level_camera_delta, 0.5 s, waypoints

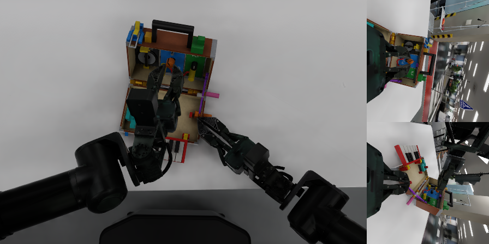R 60 807 144, -68 31 67, 70 -1 71, 0. L -21 719 255, 15 41 90, 98 -18 -9, 19. Camera 843, 2 98 17, 100 -2 0

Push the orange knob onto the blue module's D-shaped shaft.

R504512495498500498500 L501501512501500500481
